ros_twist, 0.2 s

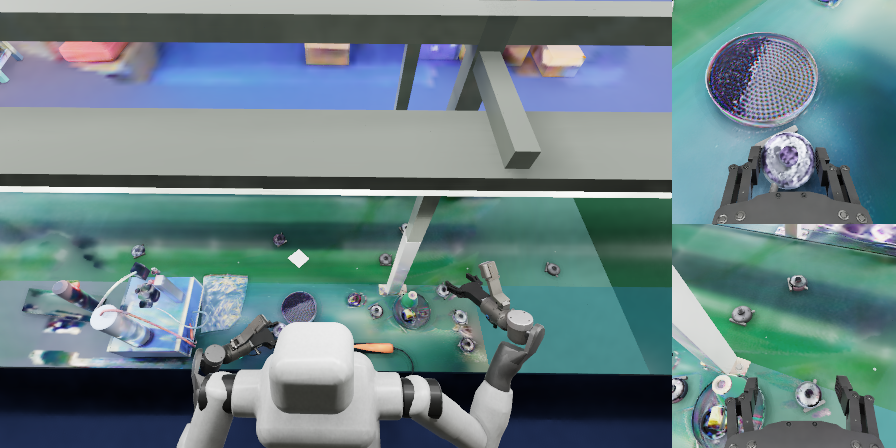R 369 -436 218, 76 32 -57, 37 -93 -3, 72. L 242 168 29, 51 -64 -58, -78 -63 1, 51. Camera -88 -41 1282, 53 1 -85, 2 -100 0

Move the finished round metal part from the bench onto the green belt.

right_twist: {linear: {x: 0.000, y: 0.000, z: 0.000}, angular: {x: 0.00, y: 0.00, z: 0.00}}
right_gripper: {position: 0.072}
left_twist: {linear: {x: 0.060, y: 0.050, z: 0.105}, angular: {x: 0.00, y: 0.00, z: 0.00}}
left_gripper: {position: 0.037}
